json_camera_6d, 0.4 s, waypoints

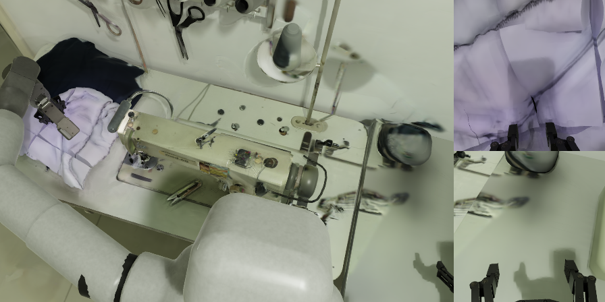R 529 262 928, -5 -51 86, 100 -8 1, 72. L -506 -104 1199, -10 24 97, -69 69 -24, 31. Camera 1131, 0 -42 -91
{"right": {"position": [0.529, 0.262, 0.928], "rotation": [-0.061, -0.855, -0.516, 0.997, -0.075, 0.008], "gripper": 0.072}, "left": {"position": [-0.506, -0.104, 1.199], "rotation": [0.721, 0.686, -0.100, -0.687, 0.687, -0.239], "gripper": 0.031}}

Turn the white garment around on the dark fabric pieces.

{"right": {"position": [0.529, 0.262, 0.928], "rotation": [-0.061, -0.855, -0.516, 0.997, -0.075, 0.008], "gripper": 0.072}, "left": {"position": [-0.507, -0.097, 1.205], "rotation": [0.721, 0.686, -0.101, -0.686, 0.684, -0.248], "gripper": 0.032}}
